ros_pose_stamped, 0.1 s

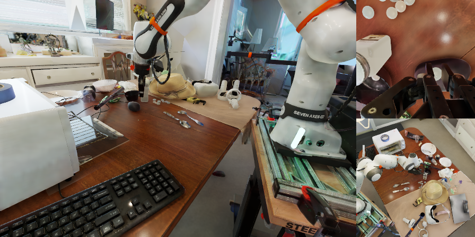R 690 -147 76, 10 -10 -99, -43 89 -13, 18. Camera 248 651 356, 25 -87 -42, -95 -31 8
pose: {position: {x: 0.6897, y: -0.1469, z: 0.0760}, orientation: {x: -0.221, y: 0.973, z: -0.061, w: 0.037}}
gripper: {position: 0.0180}

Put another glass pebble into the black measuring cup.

pose: {position: {x: 0.7294, y: -0.1665, z: 0.0880}, orientation: {x: -0.286, y: 0.953, z: -0.095, w: 0.037}}
gripper: {position: 0.0000}
